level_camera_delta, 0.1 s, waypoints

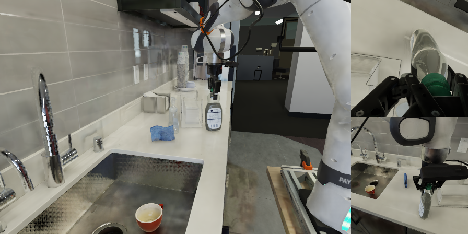R 196 241 1095, 3 100 0, 16 0 -99, 40. Camera 427, 0 30 95, 100 0 0

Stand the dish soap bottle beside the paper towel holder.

R498507512500502503461
